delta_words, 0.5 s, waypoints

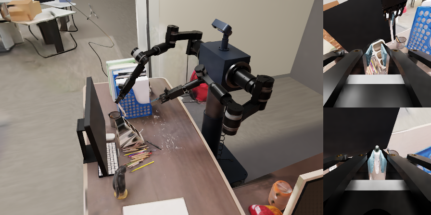R -297 872 1357, -57 82 0, 1 0 100, 12. L -52 830 1268, -90 44 -8, 4 26 96, 21. Camera 1154, 0 56 83, 100 0 0

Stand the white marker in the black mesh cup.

R left 63 down 37 away 38 tipaway 15 ccw 2 tipleft 16 close 5 L right 0 tipaway 0 open 1
